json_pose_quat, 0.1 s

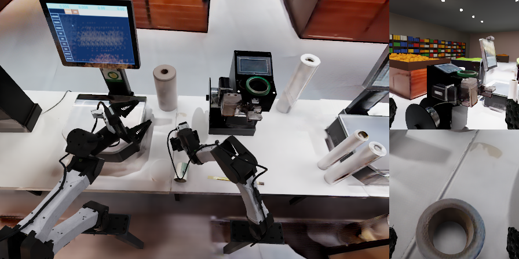R 432 26 49, 75 34 -57, 42 -91 1, 93. L 263 131 454, 55 -78 30, -82 -58 1, 94. Camera -153 -41 1000, 55 0 -83, 5 -100 3
{"right": {"position": [0.432, 0.026, 0.049], "rotation": [0.093, -0.865, -0.194, -0.453], "gripper": 0.093}, "left": {"position": [0.263, 0.131, 0.454], "rotation": [0.372, 0.527, -0.269, 0.715], "gripper": 0.094}}

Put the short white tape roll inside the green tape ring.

{"right": {"position": [0.436, 0.029, 0.042], "rotation": [0.095, -0.866, -0.197, -0.450], "gripper": 0.094}}
